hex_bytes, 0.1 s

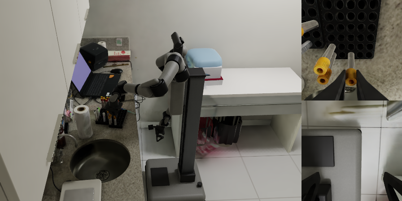R 56 1650 1852, -30 95 -2, -7 0 100, 89. L -234 1132 1475, 0 100 1, 99 0 -14, 14. Base. Camera 1224, 0 56 83, 100 0 0

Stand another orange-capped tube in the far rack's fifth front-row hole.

80080080080080080001E7FD80681B800800800E72800800800
